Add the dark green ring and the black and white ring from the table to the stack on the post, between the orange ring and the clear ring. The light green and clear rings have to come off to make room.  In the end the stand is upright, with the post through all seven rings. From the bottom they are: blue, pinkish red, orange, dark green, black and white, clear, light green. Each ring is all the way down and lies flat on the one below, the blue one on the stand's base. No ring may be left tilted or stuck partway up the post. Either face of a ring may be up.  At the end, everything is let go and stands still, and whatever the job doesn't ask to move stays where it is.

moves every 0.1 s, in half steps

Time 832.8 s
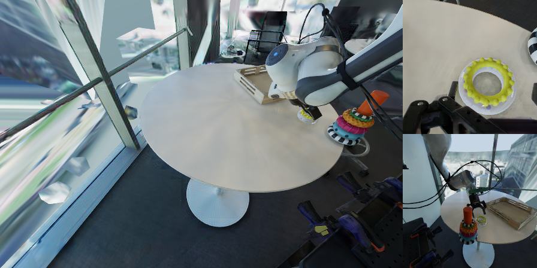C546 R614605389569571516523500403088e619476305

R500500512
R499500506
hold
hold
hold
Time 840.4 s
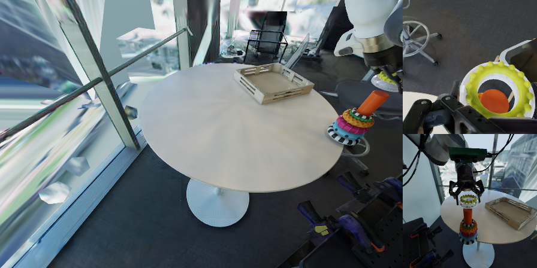C546 R643560364573569500500500400084e640454270

R497524492499504506490
R495520497499504506490
R494514499499504506490
R494510501499504506490
R492508501499504504490
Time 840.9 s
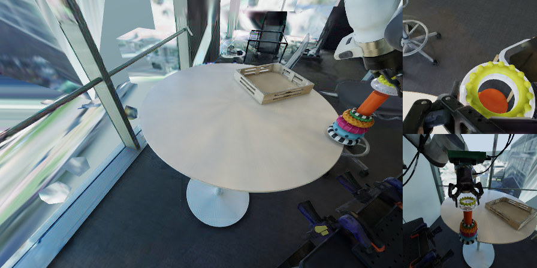C546 R643562363572569500500500400084e640454270

R492506501499504504490
R492506501
R490506502
R492506501
R492504503
R492502503
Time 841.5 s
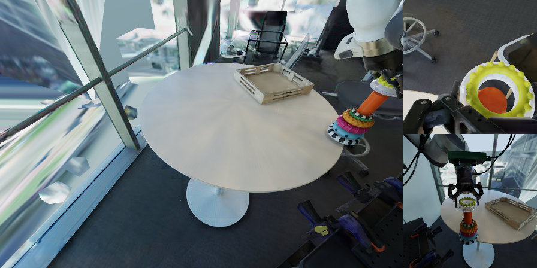C546 R643562363571571499498500400084e640454271

R495500505
R495500505
R499500504
hold
hold
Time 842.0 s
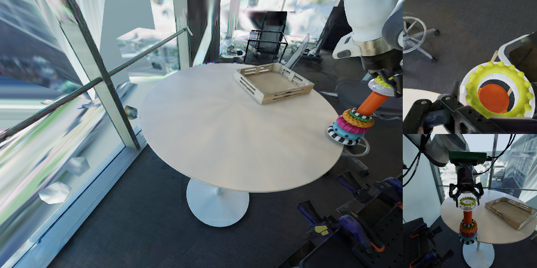C546 R642563364571571499498500400084e640454271

hold
hold
R502496498
R502496498
R502496498
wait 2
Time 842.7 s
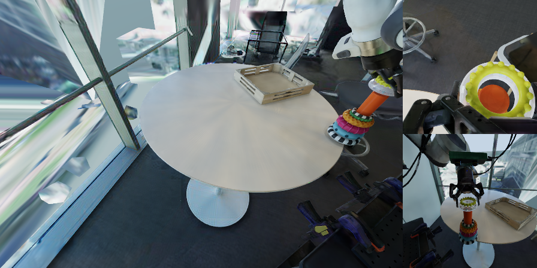C546 R642562364571571498498500400084e640454272

hold
R500510498
R500522500
R500532500
R500542500
R498548502
R498550502
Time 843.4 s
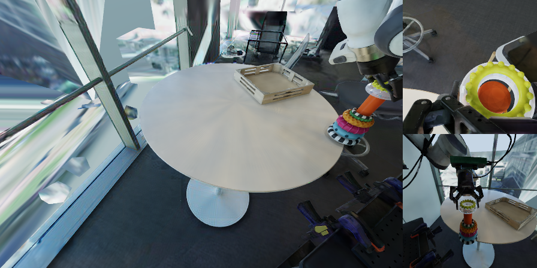C546 R642566363571570497498498400084e638455274

R500552502
R502552502
R503554504507498503490
R505554503506498501490
R505550505506498501490
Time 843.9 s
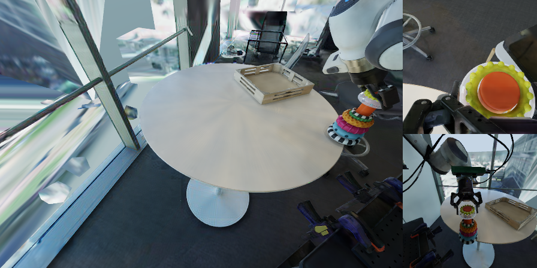C546 R641574363571571496497497400084e637456278

R507544507506496501490
R508536509506496501490
R507530507506496499490
R507528507506496499490
R507528505506496499490
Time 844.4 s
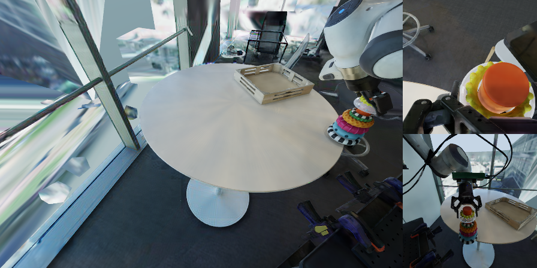C546 R641579363571570496497497400084e635457281

R507530505506496501490
R507528505506496501490
R509522505506496501490
R509516506506496499490
R509512506506496499490
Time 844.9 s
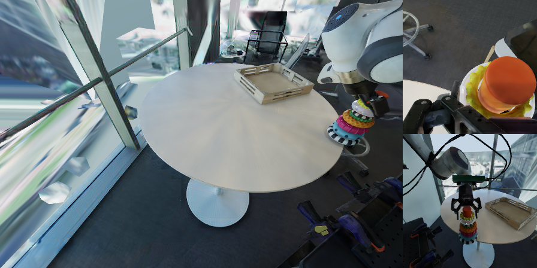C546 R641581362571570495497497400084e635458282

R507510507506496501490
R507510507506496501490
R507510505506496501490
R506506501
R504502499
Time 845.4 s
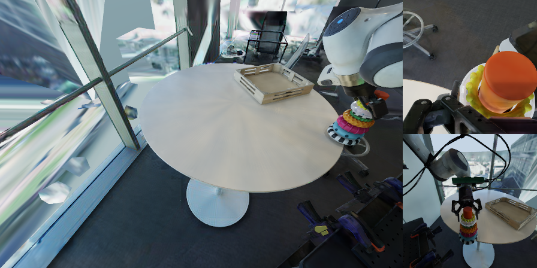C546 R642583363571571499498500400084e635458282

hold
R500494500
R500494500
R500494498
R500494498
R500496498
hold
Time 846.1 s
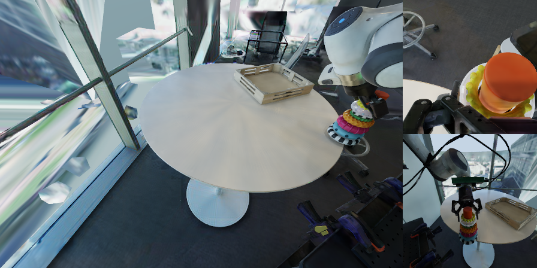C546 R642583363571571499499501400084e635458282

hold
hold
hold
hold
R498500500498500500514
R498500500498500500505
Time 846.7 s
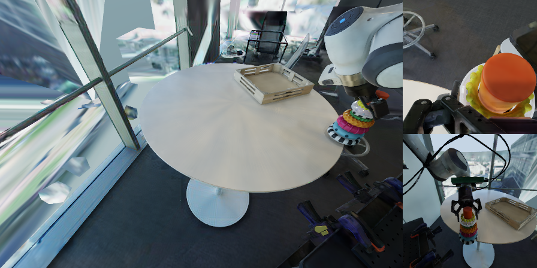C546 R642583363571571499499500400086e635457281

R500500500498500500505
hold
hold
hold
hold
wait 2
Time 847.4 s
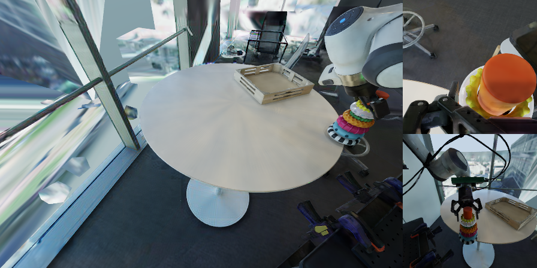C546 R642583363571571499499500400088e635457281

hold
R482482499
R465466496
R437436497
R414414495
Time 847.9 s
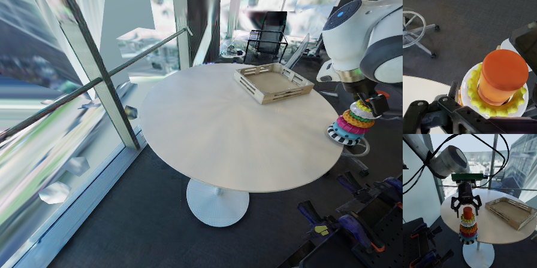C546 R638578363571571500499500400088e635457280

R412412495
R420422496
R448452495
R475478496
R491496495
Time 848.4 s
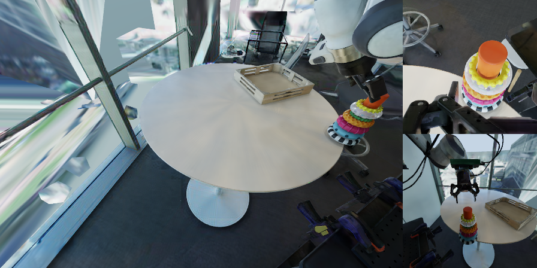C546 R627566364570571501500501400088e634456276

R497502494
R497504494
R495504495
R495504497
R496504501
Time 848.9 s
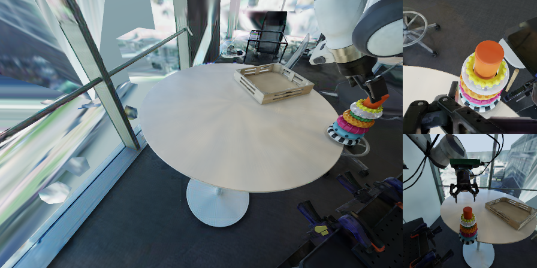C546 R627566363570571499499500400088e634456277

R496504503
R498504502
R498502502
hold
hold
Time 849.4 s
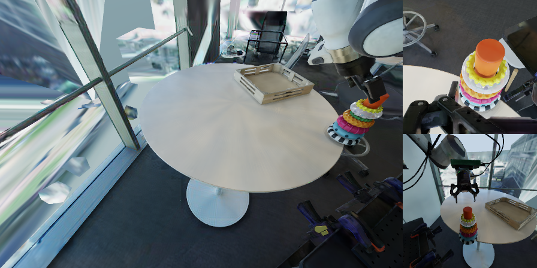C546 R626567363571571499499499400088e634457277

hold
hold
hold
hold
hold
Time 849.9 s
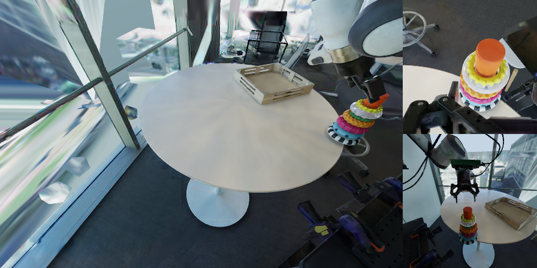C546 R626567363571571499499499400088e634457278

hold
hold
hold
hold
hold
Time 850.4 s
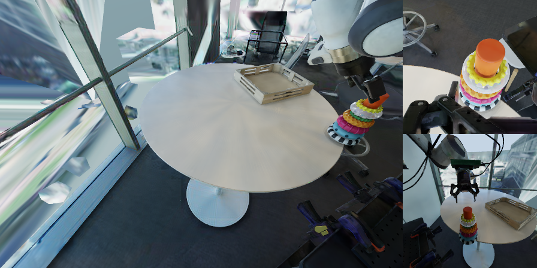C546 R626567363571571499499499400088e634457278

hold
hold
hold
hold
hold
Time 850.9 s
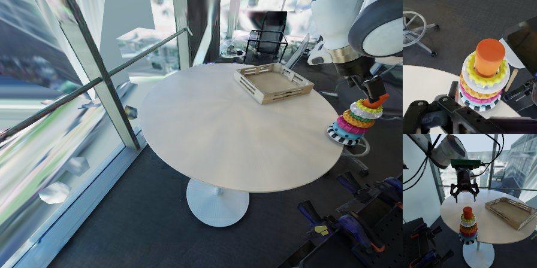C546 R626567363571571499499499400088e634457278

done
